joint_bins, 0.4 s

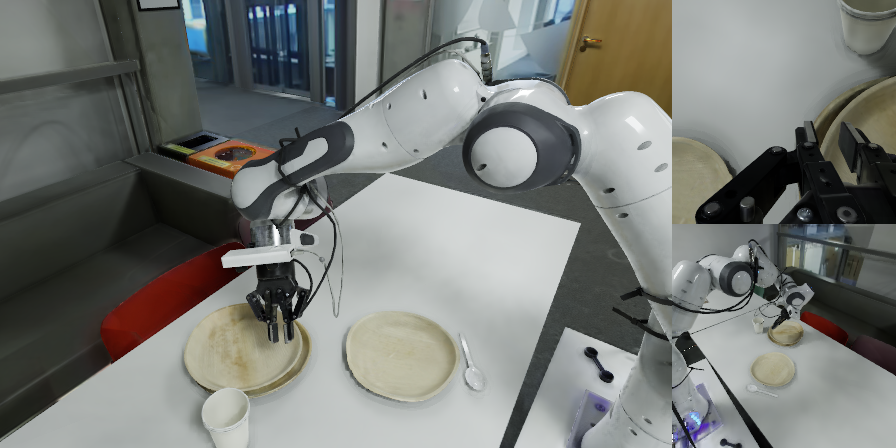R joints 9 41 -1 -87 28 102 63, 579 195 122, -44 40 -81, 86 43 -26, 25. Camera 131 591 727, 53 -67 -51, -78 -62 0

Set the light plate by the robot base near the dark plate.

129 134 117 142 108 109 141 75
